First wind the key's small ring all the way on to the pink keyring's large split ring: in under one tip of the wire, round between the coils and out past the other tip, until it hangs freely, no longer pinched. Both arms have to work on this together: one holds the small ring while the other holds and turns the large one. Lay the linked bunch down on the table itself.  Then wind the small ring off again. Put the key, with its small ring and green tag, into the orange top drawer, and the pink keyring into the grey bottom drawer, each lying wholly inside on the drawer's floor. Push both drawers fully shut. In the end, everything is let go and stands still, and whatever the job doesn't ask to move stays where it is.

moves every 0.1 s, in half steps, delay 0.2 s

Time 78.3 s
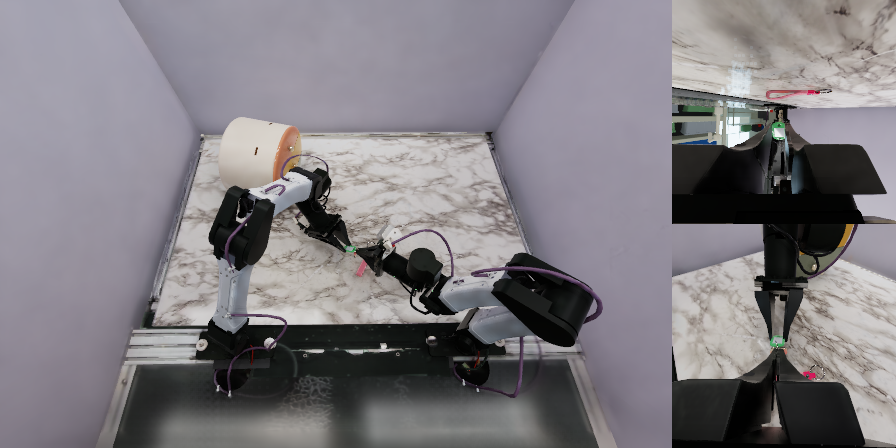C561 R516689336421512560560500580003 L507698341548579461561503579020

L504498506
L505498504
L503498503
L503498503
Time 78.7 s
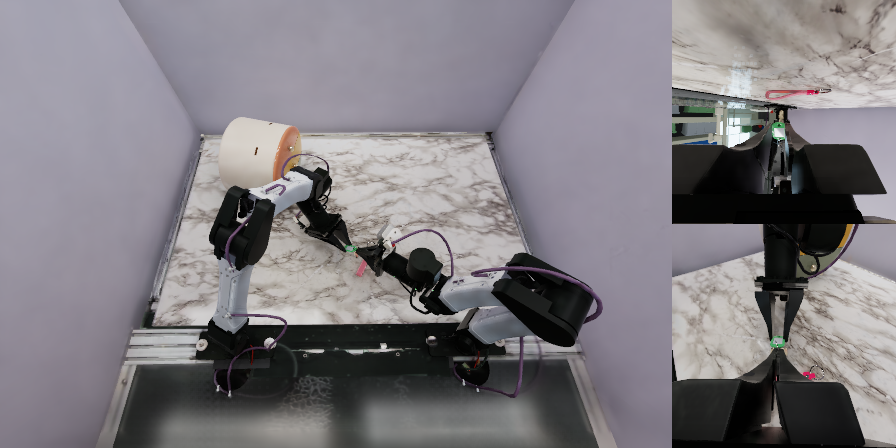C561 R516689336421512560561500580003 L508698341547579461561503579020

L503498503
L503498503
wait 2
R500500500500500500514
L503500503
L503500503
R501500503501502498492 L498500493
R502502505501502498490 L496502488493500502490
R502502505501502498493 L496500488493500502490
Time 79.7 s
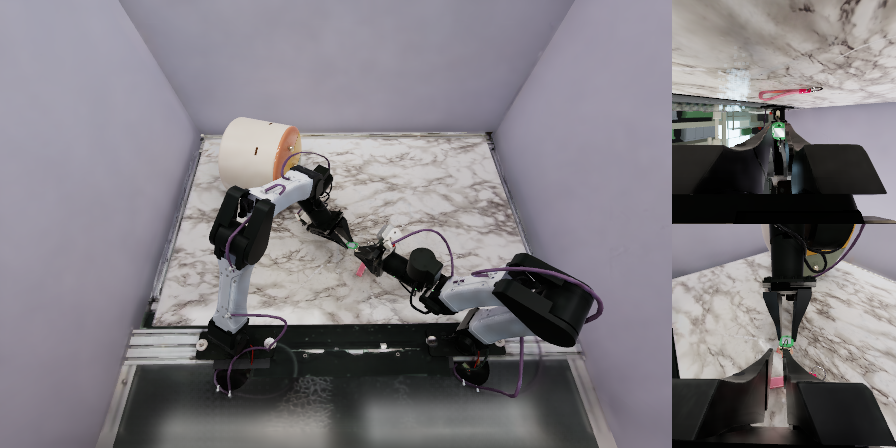C561 R516688335420512559559501580014 L509698344549579465560498580020

R505506504 L496498488493500502490
R505506504 L496498488493500502490
R505506504 L495498490
R503506503 L497500492
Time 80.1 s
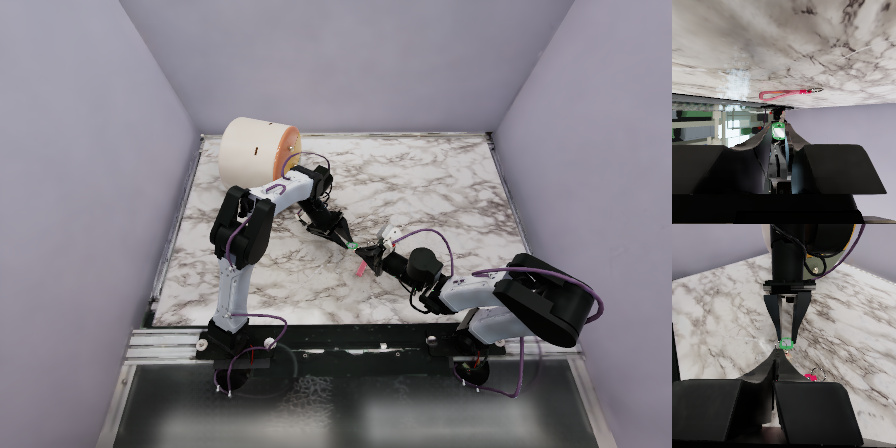C561 R515688336420511559559501581002 L509698344549579464560499580020

R504506501 L498500495
R502506501
R502506501
R502506501501502498496
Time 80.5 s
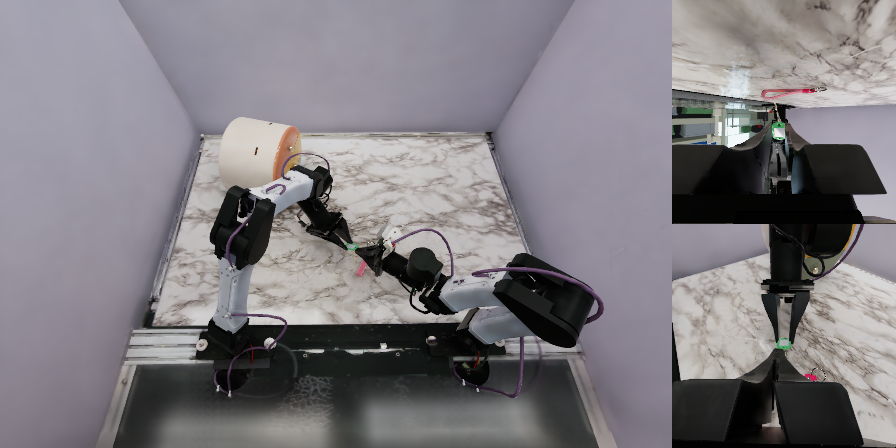C561 R516688335420511559559501581002 L509697343549579462560501580020

R502504501
R502504501
R504504501
R502504501
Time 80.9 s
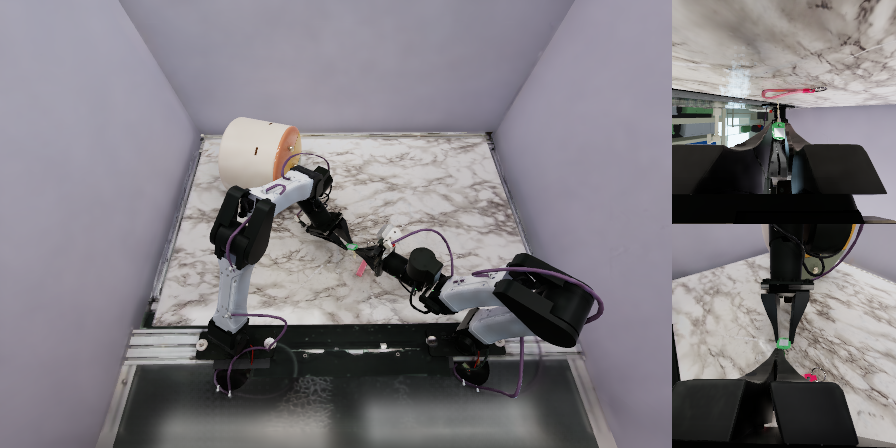C561 R516688336420511559559501580000 L509697343549579462560501580020

R502504501
R502504501
hold
hold
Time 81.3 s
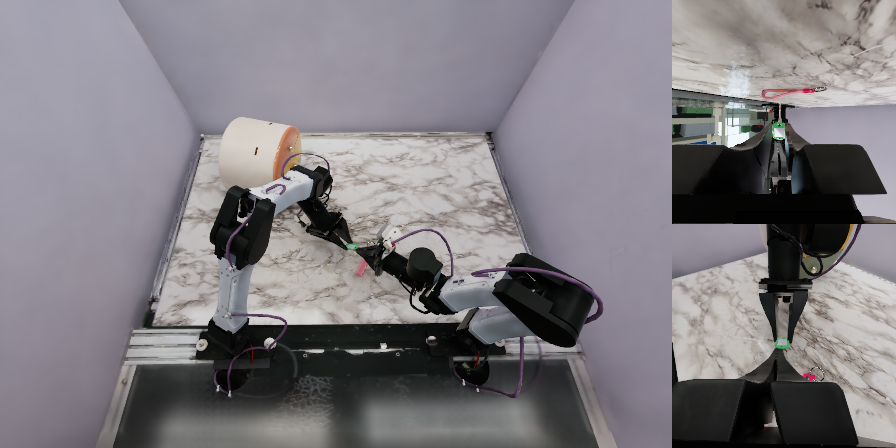C561 R516688336421512560560500580000 L509697343549579462560501580020

hold
hold
hold
hold
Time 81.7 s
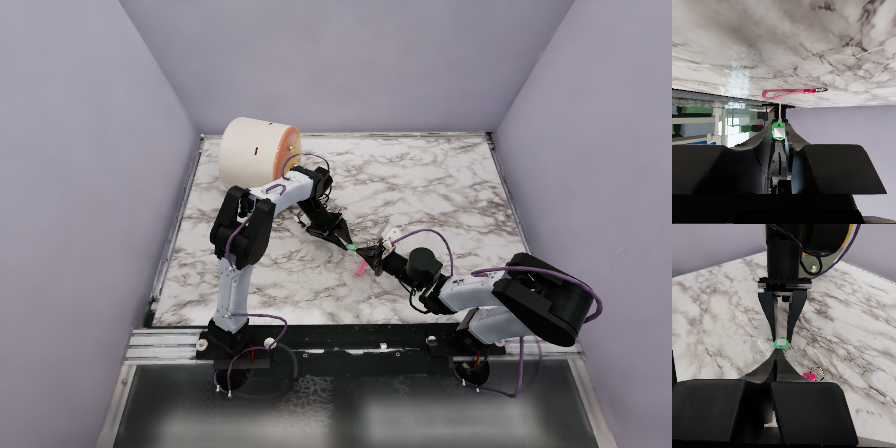C561 R516688336421512560560500580000 L508698342549579462560502580020

R507500492500498500514
R516500487500498500507
R522504483500498500508
R526504482
R521502484
R517500489
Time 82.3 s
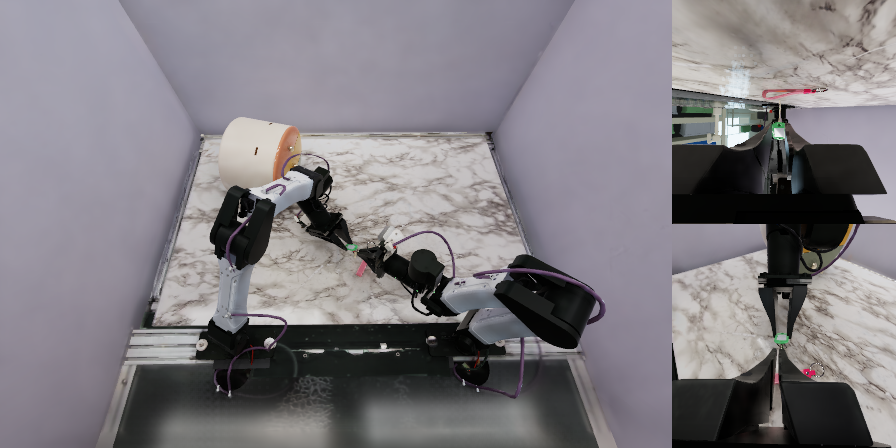C561 R518689335421513560560500580006 L508698342549579462560502580020

R513500494503498503506
R512500496502498505506
R512504496
R510506497
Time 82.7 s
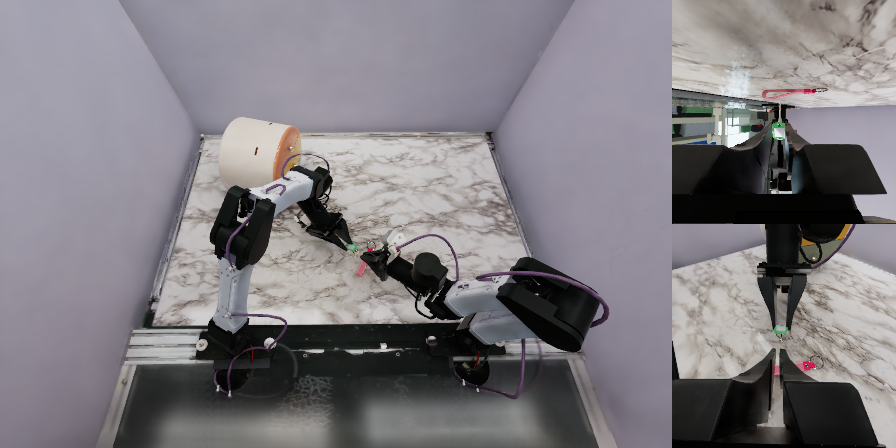C561 R520691333421513560561500580010 L508698342549579462560502580020

R506504496
R504496495
R504496495
R504500495
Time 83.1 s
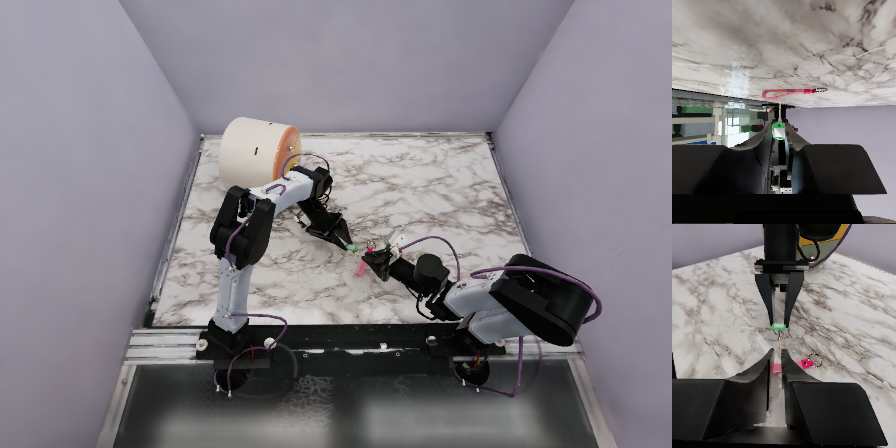C561 R521692334421512560561500579012 L508698342549579462560502580020

R504502495
R501500496
hold
hold
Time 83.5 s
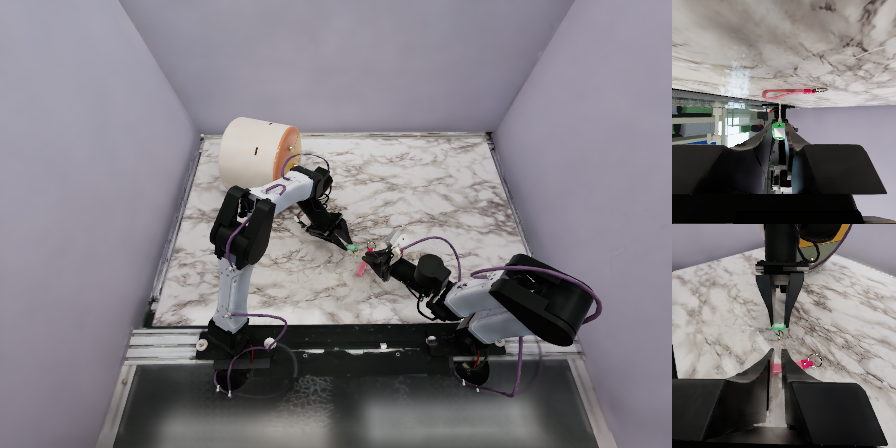C561 R521692333421512560560500580012 L508698342549579462560502580020

hold
hold
hold
L502498505507514503490
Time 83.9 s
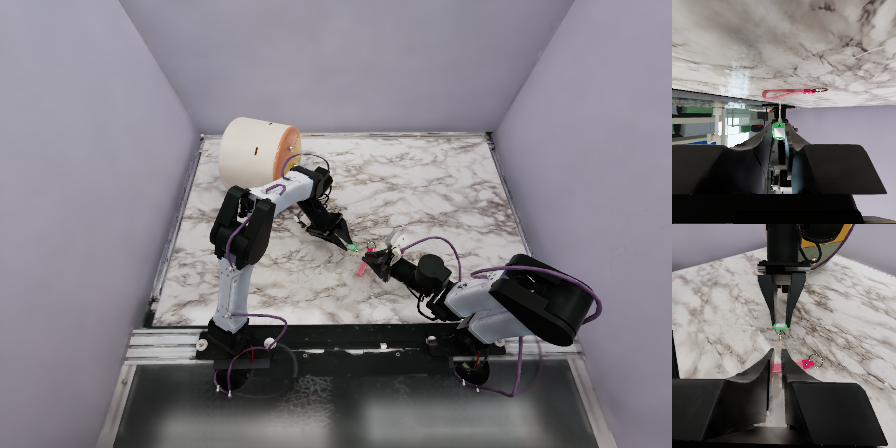C561 R521692333420512559559500580012 L508698342549579462560501580020

R498500499 L503496510515526506490
R497500501 L506492513522538509490
R497498501 L503490514528544511490
R496498500 L502488505529550513490
R493500502 L500490500528552515490
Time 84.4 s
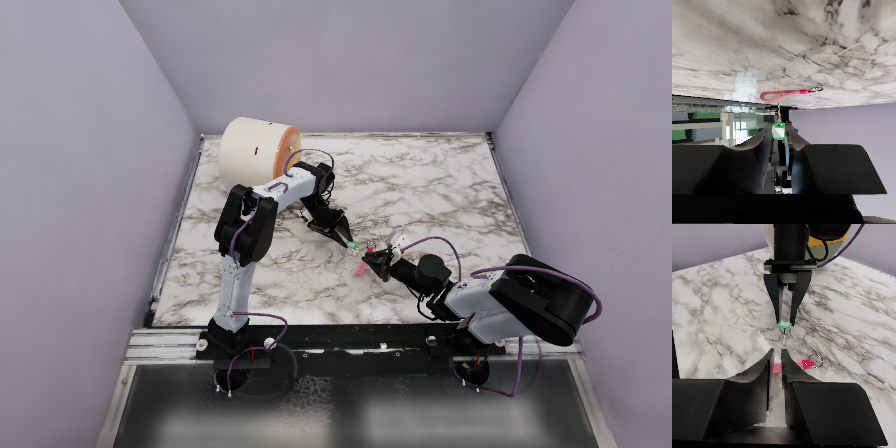C561 R521691333420511559559500580012 L509697345545581463567497574020

R491500501 L498492499528552517490
R492498503 L496492500528550517490
R492498503 L496490500527550519490
R490498505 L496490500528550517490
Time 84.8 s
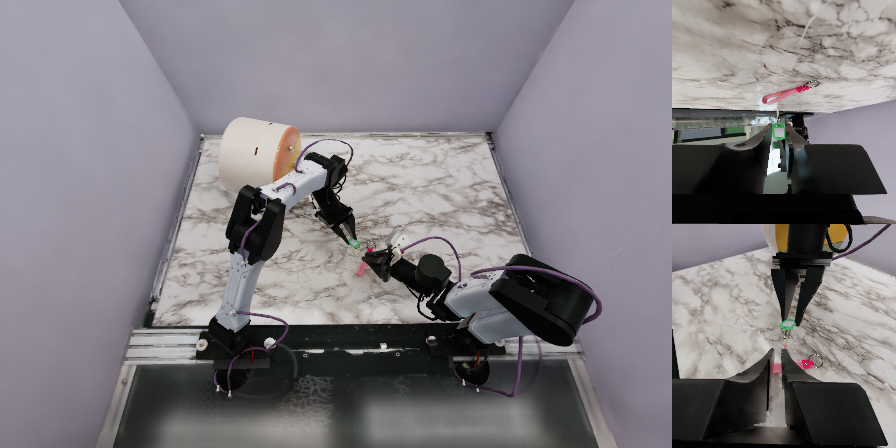C561 R521691333420511559559500580012 L511695347535587466582490557020

R490498505 L497490501528550517490
R488498504 L496490500527550519490
R485496505 L497490501529550520490
R485494505 L497490501530550518490
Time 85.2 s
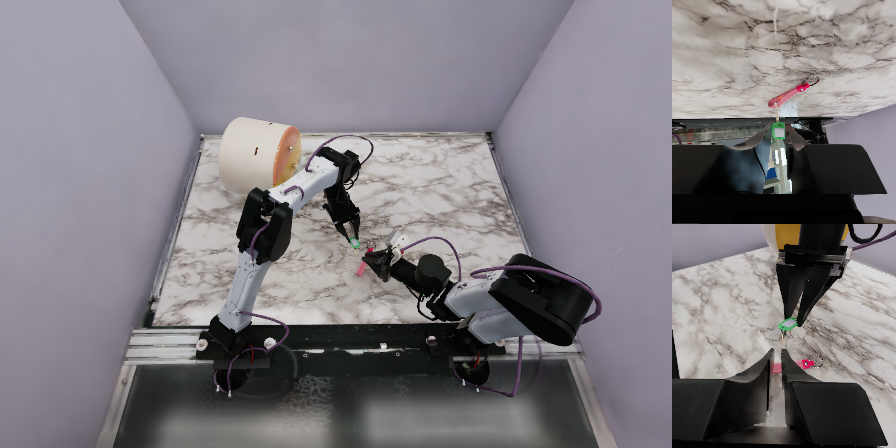C561 R521692333420512559559500581012 L513694347524593471592488536020

R486494508 L498488499530550518490
R486492510 L497488501530550518490
R486492510 L500488504532550518490
R486492510 L500488504532550518490
